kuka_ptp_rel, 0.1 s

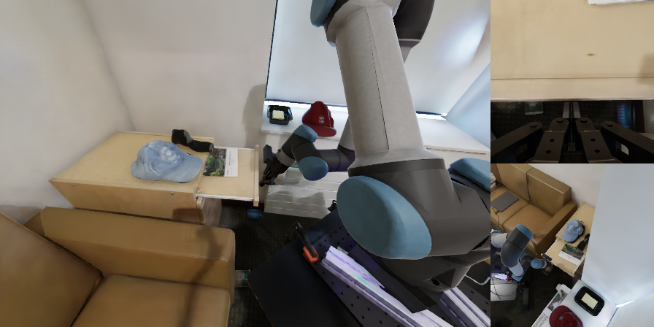R joints -207 -40 138 -193 -65 -79, 453 34 -42, 26 34 -91, 80 -60 0, 1. Camera 73 411 500, 62 -45 -64, -55 -83 5

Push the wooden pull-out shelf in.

PTP_REL {A1 0.71, A2 0.05, A3 -0.42, A4 0.05, A5 -0.08, A6 0.78}
GRIP(0.1)
